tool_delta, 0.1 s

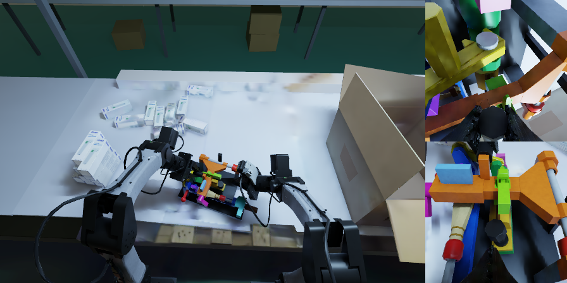R 77 730 386, -82 49 30, 34 1 94, 0. L -69 728 427, 58 81 14, 33 -39 86, 20. Camera 872, -1 78 62, 100 1 0

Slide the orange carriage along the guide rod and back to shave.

R500500500 L492509494500498500480
